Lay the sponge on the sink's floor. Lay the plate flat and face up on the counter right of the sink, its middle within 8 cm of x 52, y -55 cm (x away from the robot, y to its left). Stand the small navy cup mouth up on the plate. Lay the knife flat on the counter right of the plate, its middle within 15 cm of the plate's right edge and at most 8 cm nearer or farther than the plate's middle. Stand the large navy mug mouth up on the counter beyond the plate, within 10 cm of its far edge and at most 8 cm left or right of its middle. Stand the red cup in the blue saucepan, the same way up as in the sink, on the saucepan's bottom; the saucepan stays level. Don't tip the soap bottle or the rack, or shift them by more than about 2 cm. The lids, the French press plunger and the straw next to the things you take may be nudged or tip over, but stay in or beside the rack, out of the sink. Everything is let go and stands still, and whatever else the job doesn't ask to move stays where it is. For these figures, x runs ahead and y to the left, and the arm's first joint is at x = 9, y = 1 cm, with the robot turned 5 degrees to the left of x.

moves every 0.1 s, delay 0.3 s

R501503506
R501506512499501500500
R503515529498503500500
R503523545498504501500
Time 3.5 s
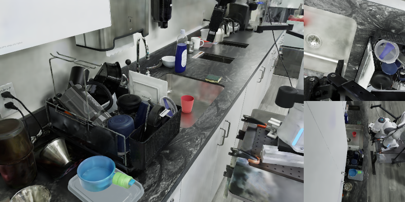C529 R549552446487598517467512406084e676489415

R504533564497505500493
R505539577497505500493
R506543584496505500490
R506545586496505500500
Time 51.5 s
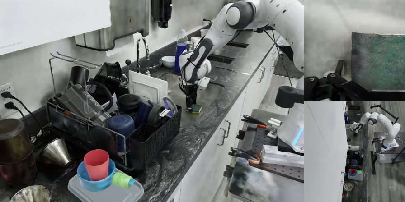C529 R564693566519598492463500407084e599543504

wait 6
R500494499
R500488498499500501500
R500469496499501502500
R500452493498502503500
R501429488497503504500
R503412481495504505500
R504402473493505505500
R505398466492504505500
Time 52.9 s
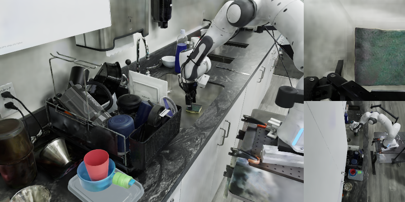C529 R562685568517598494462501407084e601536503

R503399457492503506500
R501403451492502506500
R499408444492502506492
R497411440492502506492
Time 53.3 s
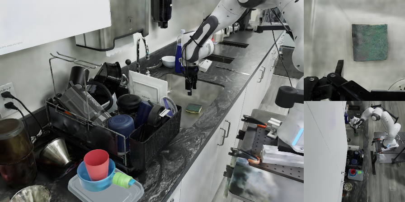C529 R560662567513599492458498409084e605521498

R494416435493502506486
R492419432493501506492
R491423430494501506486
R490425429494502505493
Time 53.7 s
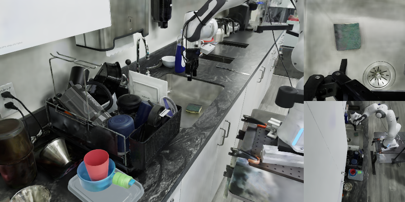C529 R555633555506599488454492411074e612501485

R490426429495502505486
R489427429495503505492
R486430428495504505483
R483433427495504505490
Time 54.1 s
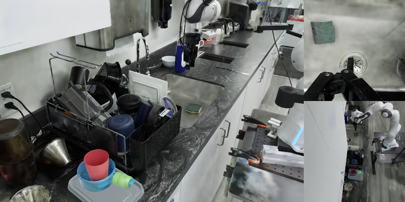C529 R548611539500599484454486413058e618489470

R478439426495504504488
R473444425495504504500
R467452424495503504500
R463458424495503505500
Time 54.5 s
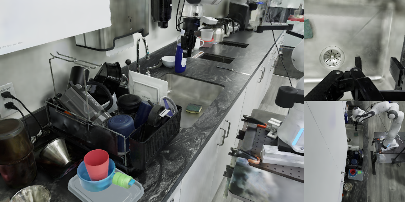C529 R539591521494598482452481415040e622482455

R457468425495503504500
R454476426495503504500
R451488429495503503500
R447496433495503504500
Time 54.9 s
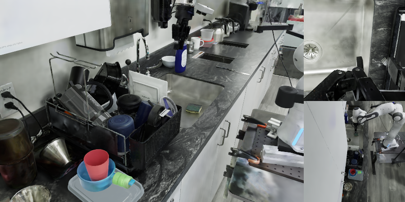C529 R525578501488597480450477416036e625479445

R448514439496503504500
R449530442496502503500
R458546449496502502500
R466556456496501501500
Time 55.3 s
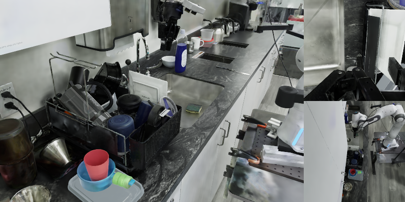C529 R510575481484597479449474418036e623479442

R478556469497501500500
R486551479
R493538488
R496527492
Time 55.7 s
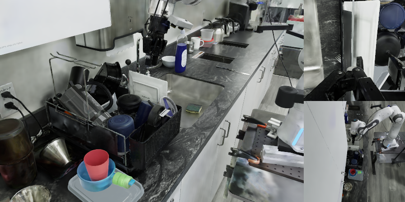C529 R499586468482596477449471419036e617481445

R499515495
R501507496
R502503496
R502501496
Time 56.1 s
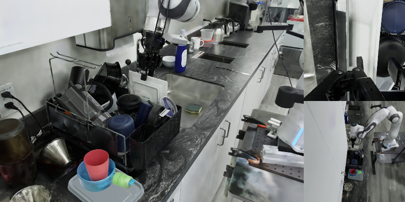C529 R496599464482595476448470420036e611484450

R503501497
R503501498
R503501499
R502500500
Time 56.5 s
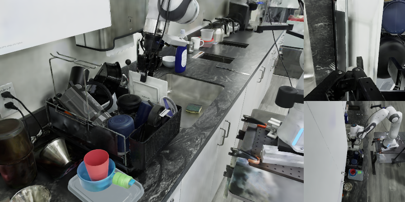C529 R496599464482595476448470420036e610484451

hold
R501499501
R501498501
R501498500
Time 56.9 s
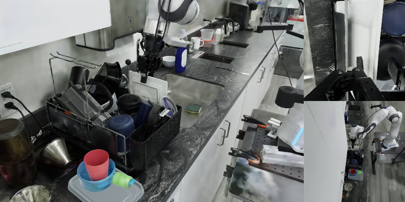C529 R496600463482595476448470420036e610484451

R501498500
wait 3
R501500500500500500464
R501501500500500500464
R501500500499500500468
R500500500499500500477
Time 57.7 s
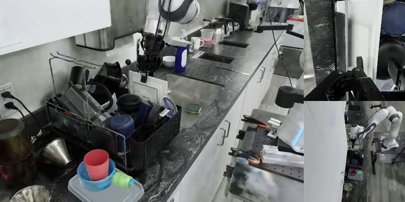C529 R496599463482595476448470420035e611484450

R500500500499500500487
hold
hold
hold
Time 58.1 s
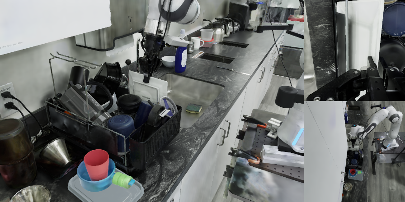C529 R496599463482595476448470420005e611484450

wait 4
R500493500
R500486500
R500466499
R501447499
R500423499
R500407498
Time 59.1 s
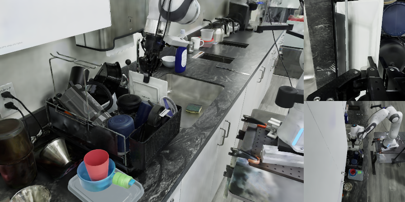C529 R497599463483595475447470421005e612483449

R500410497
R500419497
R500441498
R499458501
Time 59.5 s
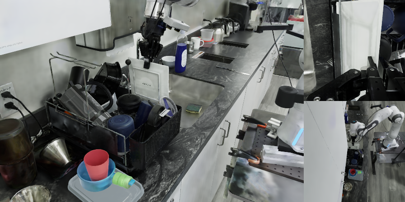C529 R497578463483595475449470420005e617481444

R498475502
R497485502
R497489502
R496490501
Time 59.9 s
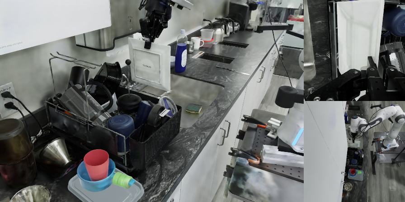C529 R498565462483596476449470419005e621479440

R496490501
R496493500
R497496499
R498500499
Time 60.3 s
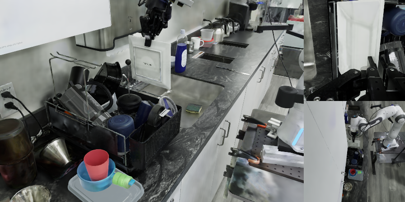C529 R498563463483595476448470420005e621479440

R499502498
R499502499
R499502499
R499501499
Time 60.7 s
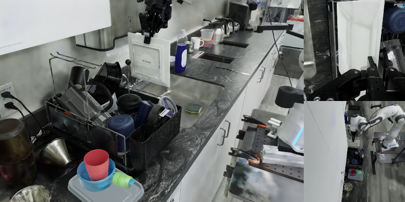C529 R497561463482595475448470420005e621479440

hold
hold
hold
hold
R503501505502500499496
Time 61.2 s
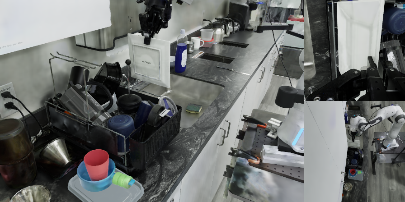C529 R497562462483595475448470420005e621479440

R506502510504500498496
R517504525509500495496
R527506538514499492496
R539508554520499488496
R547508564524499485496
R553508571526500484496
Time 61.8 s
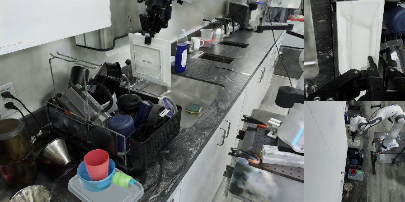C529 R499563467485597480447475419005e621479440

R557507573527500484496
R559508573527500484496
R561509572527499484496
R563511570527499484496
